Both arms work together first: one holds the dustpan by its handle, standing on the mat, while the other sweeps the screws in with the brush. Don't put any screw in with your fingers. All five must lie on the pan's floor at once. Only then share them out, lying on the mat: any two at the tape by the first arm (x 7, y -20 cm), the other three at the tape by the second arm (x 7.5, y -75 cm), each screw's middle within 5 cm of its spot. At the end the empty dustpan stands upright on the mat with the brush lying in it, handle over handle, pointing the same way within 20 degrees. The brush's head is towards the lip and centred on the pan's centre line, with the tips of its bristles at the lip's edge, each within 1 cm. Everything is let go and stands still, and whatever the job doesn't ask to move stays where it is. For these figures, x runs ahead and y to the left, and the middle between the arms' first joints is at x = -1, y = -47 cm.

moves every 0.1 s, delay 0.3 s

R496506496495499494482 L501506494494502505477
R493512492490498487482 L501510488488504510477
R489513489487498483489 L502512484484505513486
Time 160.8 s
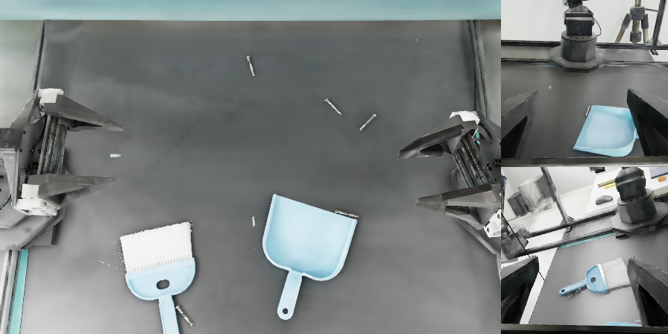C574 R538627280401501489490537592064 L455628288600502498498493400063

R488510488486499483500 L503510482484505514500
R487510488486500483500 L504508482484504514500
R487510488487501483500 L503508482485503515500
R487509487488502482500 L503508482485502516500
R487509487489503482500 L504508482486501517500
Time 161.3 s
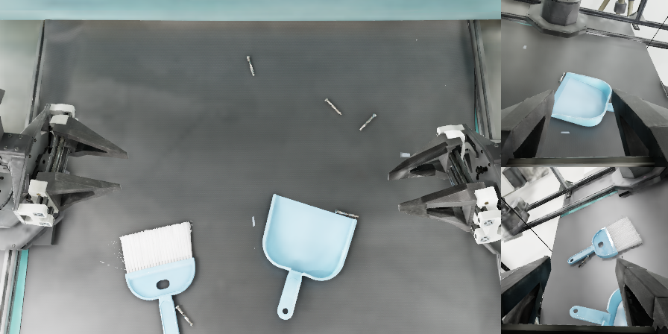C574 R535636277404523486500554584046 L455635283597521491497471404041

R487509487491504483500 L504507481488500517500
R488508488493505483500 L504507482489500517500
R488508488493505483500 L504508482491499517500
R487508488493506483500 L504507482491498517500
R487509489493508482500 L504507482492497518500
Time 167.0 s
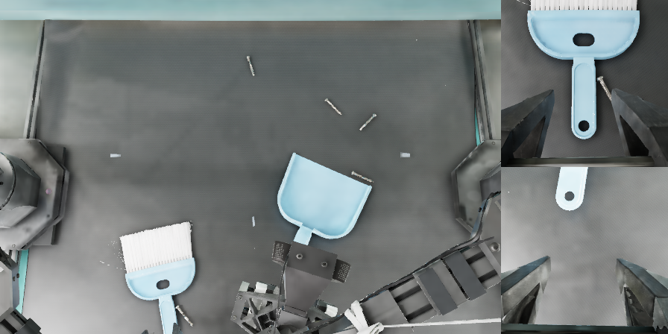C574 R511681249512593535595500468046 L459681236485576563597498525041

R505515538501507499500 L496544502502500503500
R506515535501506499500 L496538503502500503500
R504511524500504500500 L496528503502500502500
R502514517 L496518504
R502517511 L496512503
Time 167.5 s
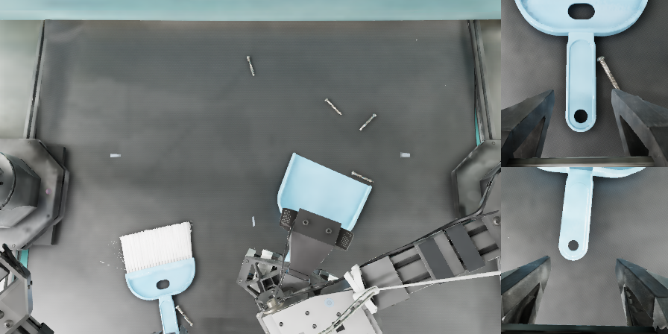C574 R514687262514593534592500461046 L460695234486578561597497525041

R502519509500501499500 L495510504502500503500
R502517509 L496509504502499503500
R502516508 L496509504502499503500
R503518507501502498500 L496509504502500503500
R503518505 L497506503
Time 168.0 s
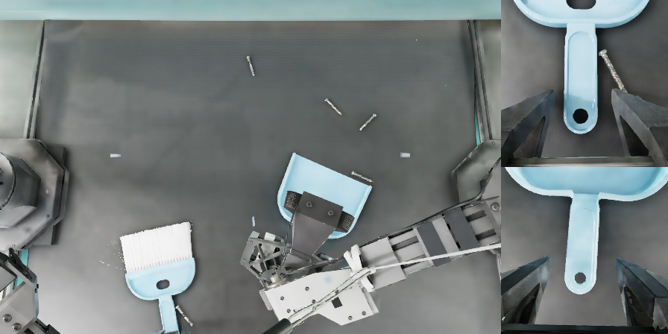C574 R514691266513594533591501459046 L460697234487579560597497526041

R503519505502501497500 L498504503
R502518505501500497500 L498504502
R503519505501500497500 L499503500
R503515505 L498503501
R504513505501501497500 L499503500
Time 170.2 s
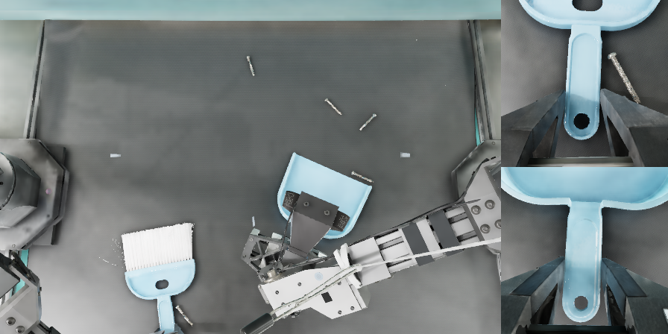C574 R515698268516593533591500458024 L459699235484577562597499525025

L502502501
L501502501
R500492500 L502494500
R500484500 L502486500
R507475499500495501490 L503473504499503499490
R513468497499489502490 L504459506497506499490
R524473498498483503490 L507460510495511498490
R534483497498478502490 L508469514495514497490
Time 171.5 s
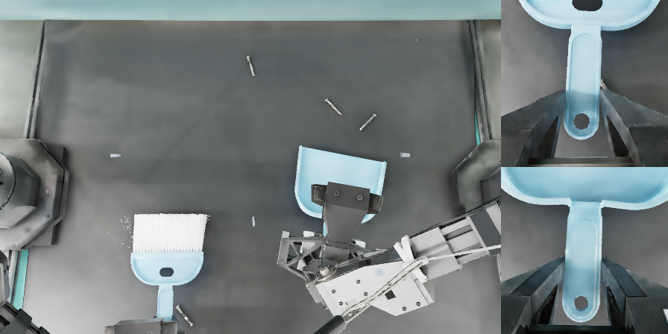C574 R530690270506593536599498486024 L459689241496579561600502504025

R536498510499477501490 L509485522495514498490
R536498512499477501490 L509485523495514498490
R536499514499478501490 L510486524495514498490
R535499516499478500490 L510486525495514498490
R534500517499478500490 L510487526496514498490
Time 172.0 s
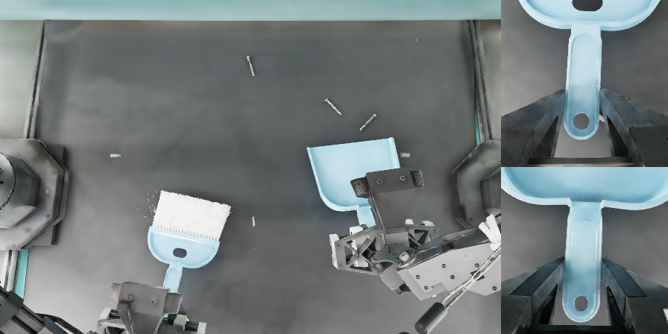C574 R544689275495594535599500515024 L461687248508583556599502484025

R533501519500478500490 L510487526496514498490
R532501521500479500490 L510487527496513498490
R531502524500479499490 L511488528496513499490
R529502525500480499490 L511488529496513499490
R529503527499481499490 L512489530496513499490
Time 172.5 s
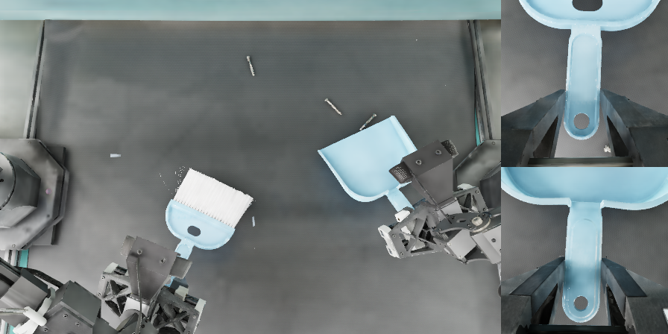C574 R560688284483594529587501550024 L464684260519586547592502460025

R528503527499481499490 L512488530496513499490
R525502528499483499490 L513489529497513499490
R523502527499484499490 L512489528497512499490
R519502523499487499490 L512490525497510499490
R516502521499489500490 L511491522497509499490
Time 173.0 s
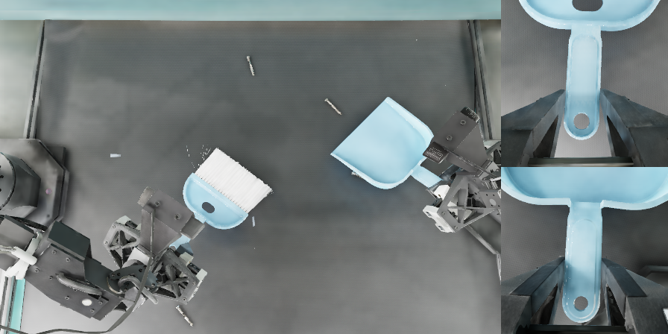C574 R571688294475594522569501573024 L467682270525589539583502444025

R512502517498490500490 L510492519498508498490
R509501516498492500490 L509492518498507498490
R508501516498493500490 L509492518498506499490
R507501516498493500490 L510492518498506499490
R507500518498492500490 L511492519498507499490
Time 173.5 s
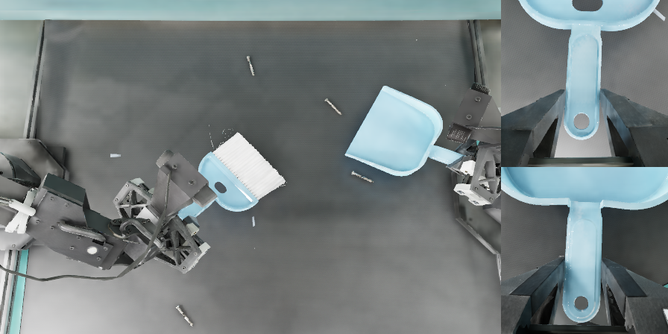C574 R579688304472594517550499587024 L470680280529590532573502431025

R507500519497491500490 L512491520498508499490
R508499525497489501490 L513491525498509499490
R507497532497487501490 L516490528498510499490
R507496538497486501490 L518489533497511499490
R507496541498484502490 L521488535497511499490
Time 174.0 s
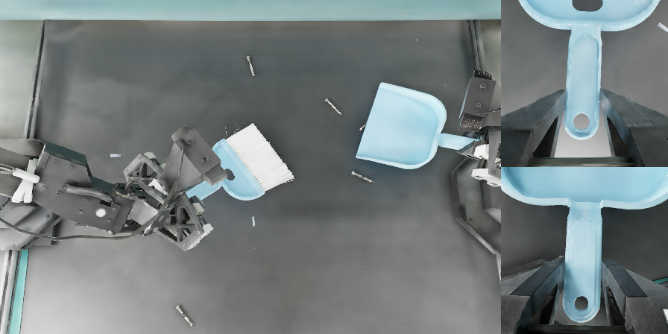C574 R585689312471595511531498595024 L473679288530592526562502421025

R506497543498483502490 L526484536497511498490
R506497544498483501490 L527486536497512498490
R503498541499484501490 L527487535497511498490
R501498536500486501490 L525488531498509498490
R500498530500489501490 L522488525498506498490
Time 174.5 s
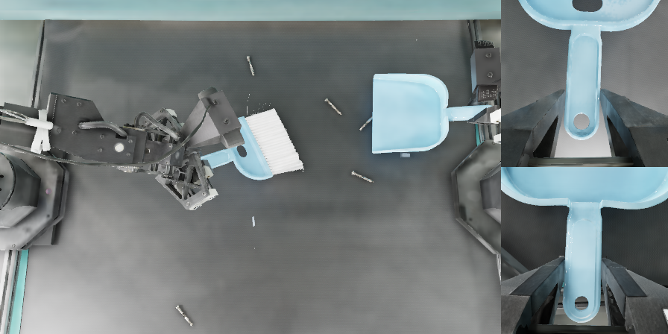C574 R589688327470595501504500600024 L478678302529594517544503410025

R499498521499493501490 L517490516499503498490
R498499518500495501490 L516489514500503497490
R498499517500495501490 L516489513500504497490
R498499517500495501490 L515490513500503497490
R498499515500495501490 L514490513500502497490
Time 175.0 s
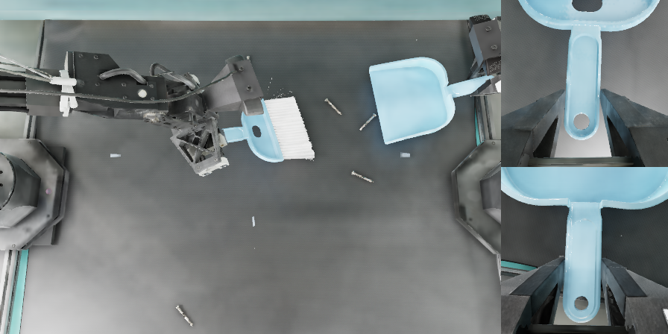C574 R591687336471595495487501599024 L483677311529595511534501406025

R497499514500496501490 L514490513500502497490
R497499514500496501490 L514489512500502497490
R497499513500496501490 L513489512500502497490
R498499513501496501490 L514488512500502497490
R498499510 L512490509500501497490
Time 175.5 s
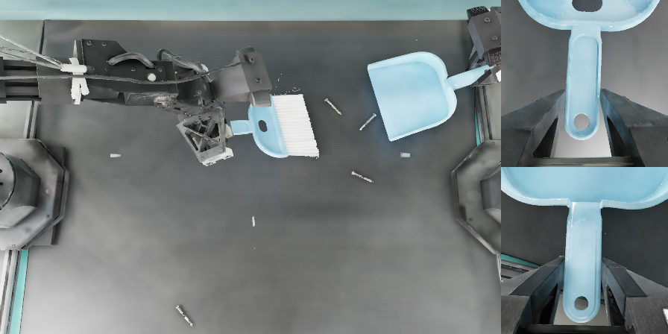C574 R591687340471596493479502598024 L485677315528596509528501404025

R497500508 L510490507501499496490
R497500506 L509490505501499496490
R497500506 L509490505501500496490
R497500505 L509489505501500496490
R497499506 L509490505501499496490
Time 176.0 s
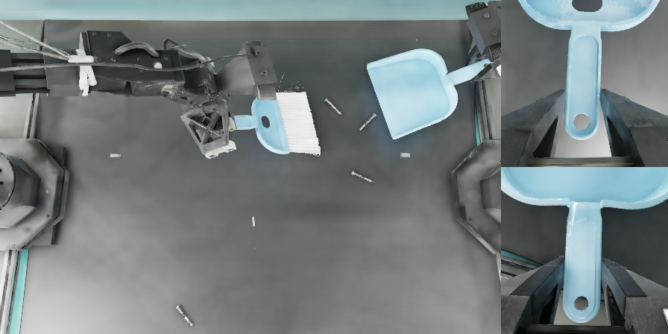C574 R591687342472596492476501597024 L486676317527596508526501403025

R497499504 L507492504501499497490
R498499503 L505494502
R498500501 L503497502
L501498501
hold
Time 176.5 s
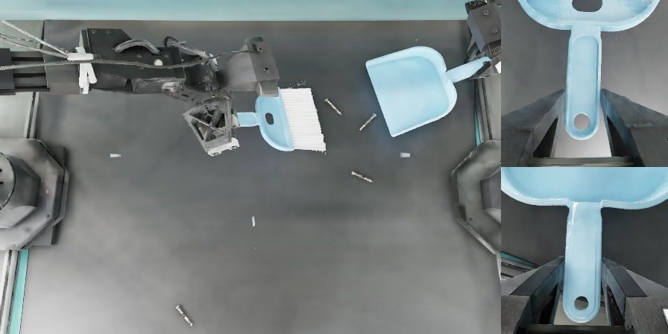C574 R591687343471595492476501597024 L488674317530595509526501404025

hold
hold
hold
R500504505499497501490 L506507495501496498490
R499509509499495501490 L510513491502492496490
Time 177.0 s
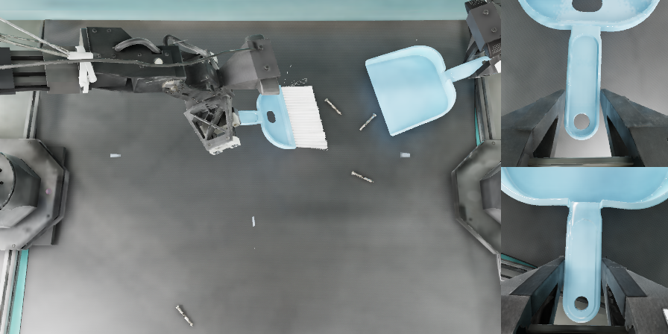C574 R590687343471595492476500597024 L488674318530595509527501404025

R499508508499496501490 L508514490501494498490
R500509506499497501490 L504519486501497500490
R500509505500497501490 L502521489500497501490
R501510505500497501490 L501522490501498502490
R501508504 L500519491500499502490
R502507502 L498517493500500503490
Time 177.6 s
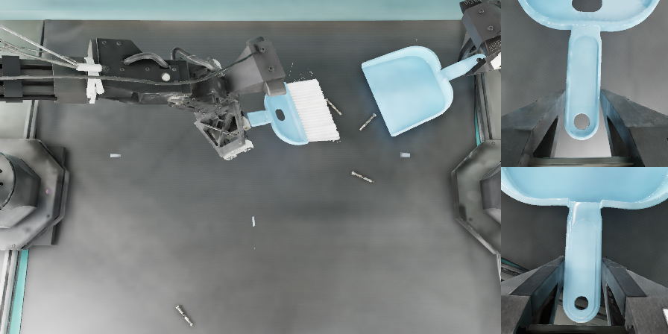C574 R590691346470595489469501595024 L493677317535593514538500408025

R502507500 L497516494500501504490
R502508500 L496517494500501504490
R502510498 L497515494500501504490
R501510497 L497515494500502504490
R502508496 L497512494500502503490
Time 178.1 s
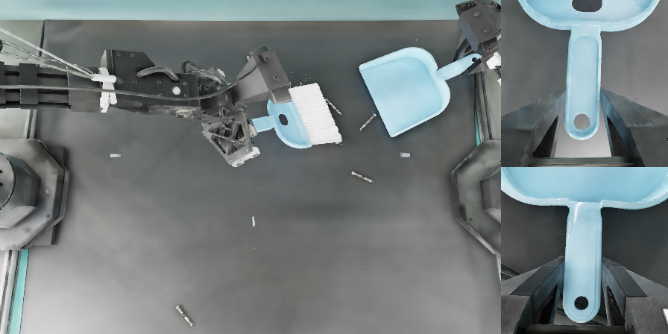C574 R589694348470595490467500594024 L494681316533593516541501409025

R502505494 L497508495
R502504494 L498506495
R502503493 L498506495
R502503494 L497507495
R502503493 L498505494
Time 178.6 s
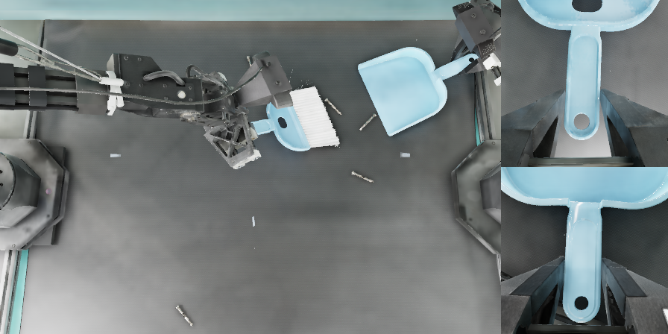C574 R589695349470595490467499595024 L494683316532593516540501409025

R501502495 L497505496
R501501497 L497504497
L497504499
L498503499
L498502499
L499501500
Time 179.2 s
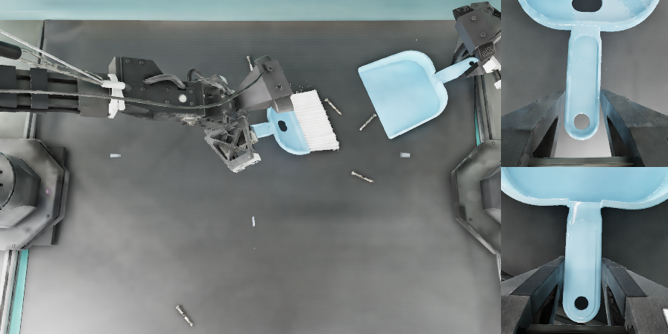C574 R590696347470595489468501595024 L494684315532594515539502408025

L499501499
L498502499
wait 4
L510500504
L519500506
L528498509
L532497511
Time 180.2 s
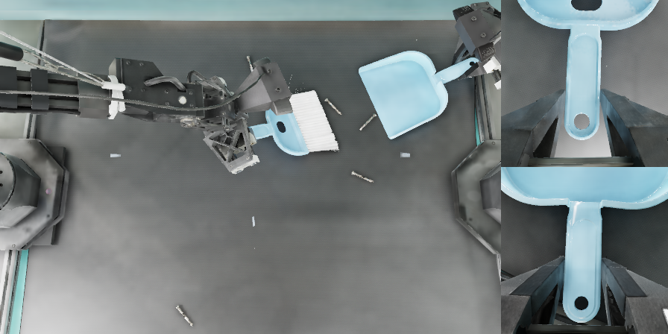C574 R590696347470595489468501595024 L493685314530594515539502408025

L533496512
L532495513
L532495515
R500500500 L532495515
R500501499 L532495516
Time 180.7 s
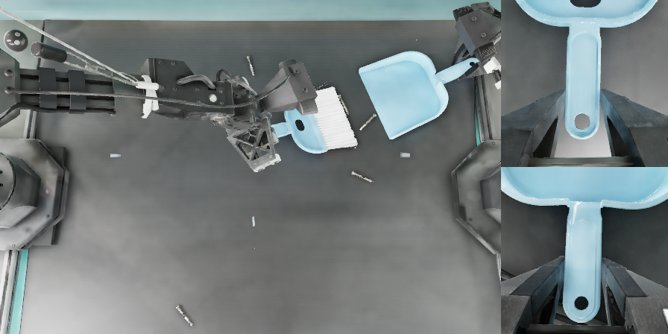C574 R590696347470595489468501595024 L504688316529595514538503407025

L532494516500498497490
L532494516500498497490
L532494517500498497490
L532492517500499497490
R497501499 L534491518501499496490
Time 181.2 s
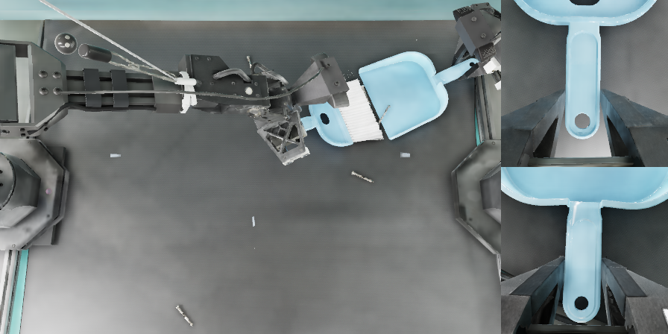C574 R590696347470595489468501595024 L516690319528595514538503408024

R498500500 L532491519501499496490
R498501500 L532490518500498496490
L532489518500499496490
L531490518500498497490
L523487515501499496490
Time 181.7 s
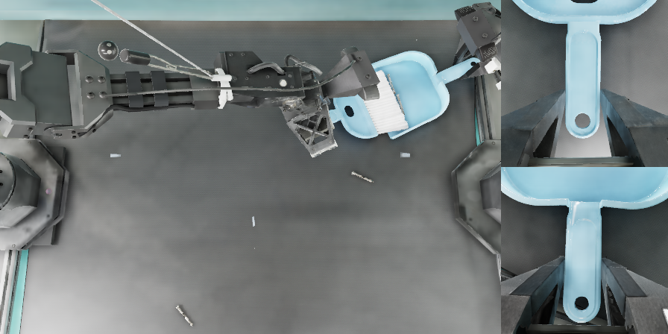C574 R590696347470595489468500595024 L526692323528595514538503407024

L513486511501499496490
L504471509501499496490
L500455506501499496490
L499447507501499496490
R500497500 L491441503501499494490
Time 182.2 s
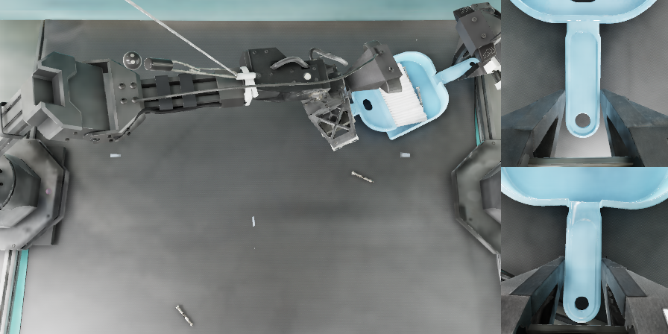C574 R590697347470595489468500595024 L534693325527595514538503408024

R501494500 L482442499501499493490
R501490501 L473446496501499493490
R500480503 L469458492501499494490
R500471504 L466467491501499495490
R497475500502498500490 L475475481500497496490
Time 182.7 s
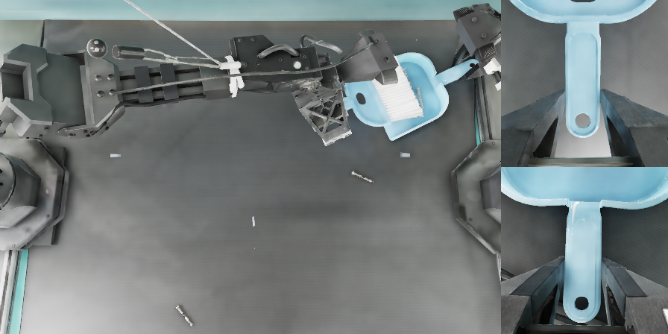C574 R590696346470594487468502595024 L526681324526596514538503408024

R495484493502495500490 L485479471500495498490
R493491489502494500490 L491482462500495499490
R492495486501494500490 L492482459500496500490
R492497483501494500490 L492482461499495500490
R492497483501493499490 L492482463499495500490
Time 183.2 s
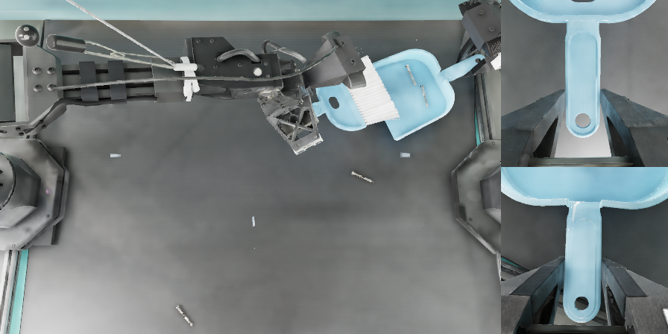C574 R588689344470595487464502593024 L515678315524596514544503410024

R492496483501493500490 L492483465499494500490
R492496482501493500490 L492483464499494499490
R492497482500494500490 L492484463499494500490
R492497482500494500490 L492484462498494500490
R492498482500494500490 L494484466499495499490
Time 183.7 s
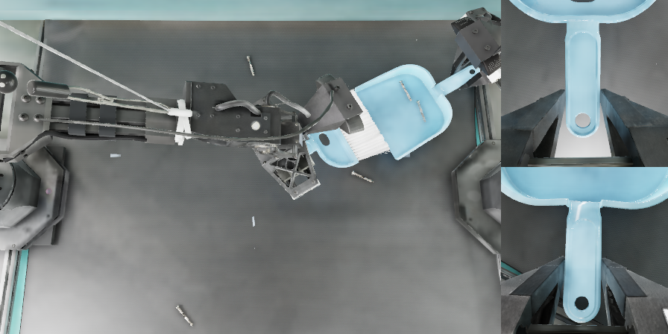C574 R585688337472595485457501590024 L511677300518597514550503413024

R493498485501495500490 L496483471499496499490
R495498488500496500490 L497484477499496498490
R497499492 L501483487499497497490
R498499493500499500490 L503483489499497496490
R498499494500499500490 L504482489499497496490
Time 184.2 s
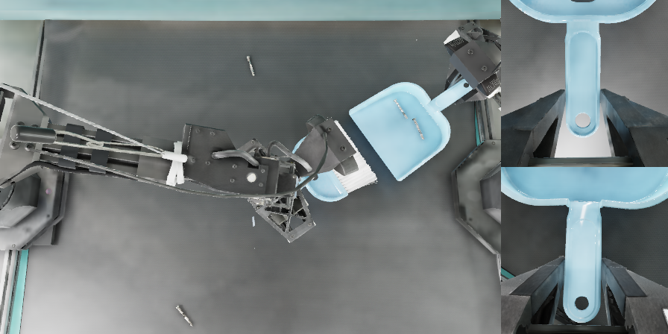C574 R581687330473595483448501585024 L506677284511598514557505418024

R497499494500498500490 L503483488498498496490
R498499495 L504483488498498496490
R498499495 L504484490499498496490
R498499495500499499490 L504484491499498497490
R498500494 L504484491499498497490
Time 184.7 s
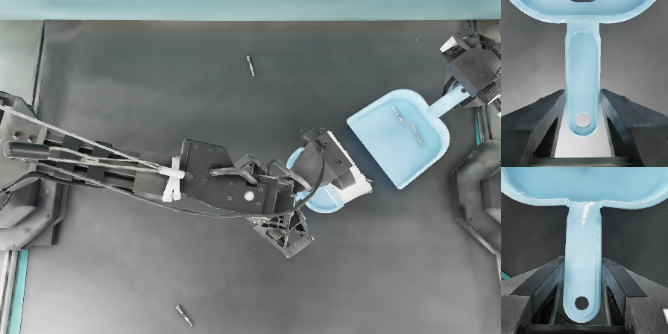C574 R580687327474595482446501584024 L505677279510599513559505419024

R498500495500498500490 L505486492499498497490
R500500498 L505487494499499496490
L506488497499499496490
L505489499499499497490
L505489500499499497490
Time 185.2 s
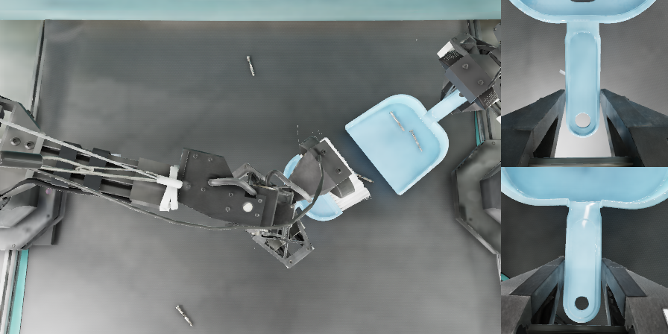C574 R579687325475595482445501583024 L504676276509599513560505420024

L506489499499499496490
L506488500500499496490
L505489500500499497490
L503491500
L502494500
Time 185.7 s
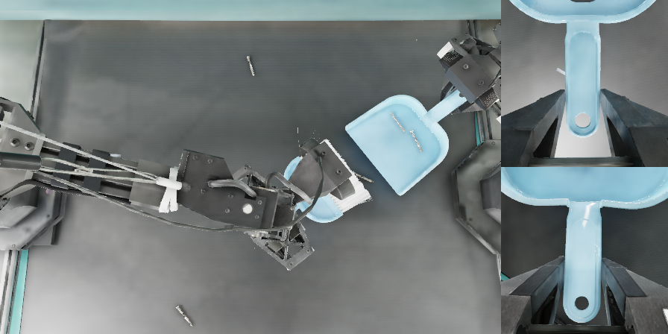C574 R579687325475595482444501583024 L504676276510599512561504421024

L501495501
L501495500
L500497500
hold
hold
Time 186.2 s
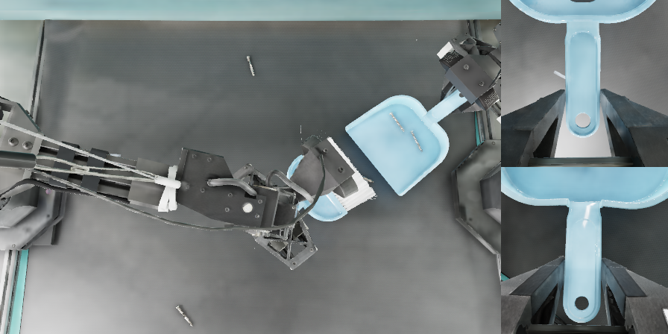C574 R579687325475595482444501583024 L505673276511599512561503421024

L499502500
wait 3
R500505500 L499513500498502500490
R500509499 L499524501497503500490
R500508499500501499490 L498523502498502501490
R500509499 L497525503498501502490
R500510499 L497528504498501503490
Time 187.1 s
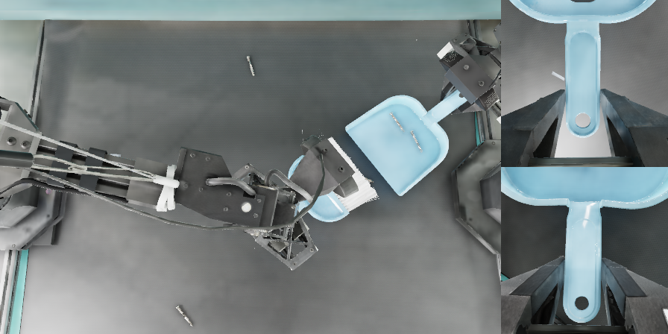C574 R579688325474595482444500583024 L506675275513599510560500420024

R499511498 L497529505498501503490
R499509498 L497528506499501504490
R499509498 L496526506500500505490
R499509498 L497525506500500505490
R499510498 L497524506500499505490
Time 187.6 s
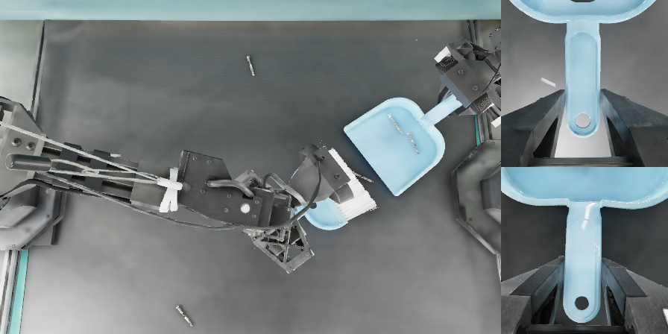C574 R580691326475595483446501584024 L506681274514599507558498418024

R499510498 L497522506500499504490
R499510498 L498521506500499504490
R499510498 L497521505500499505490
R500507498 L497518506500499504490
R499504498 L498515506500499503490
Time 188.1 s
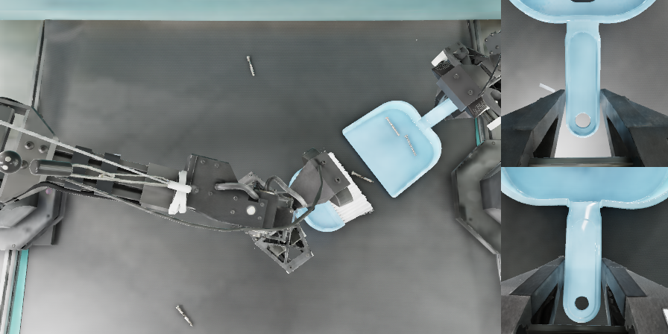C574 R580695326475595483446501584024 L506685274512599507557499418024

R500502498 L498512506
R499501498 L498512506
R499501498 L498511506
R500501497 L498511506
R500501498 L499509506
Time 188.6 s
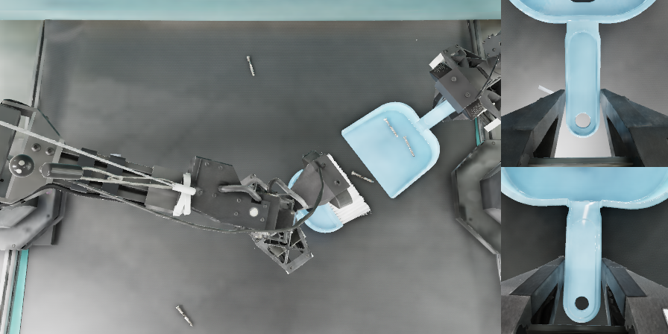C574 R579696326475595483446500584024 L506687274511599508557500418024

L498507504
L499505504
L499502503
L499502502
hold
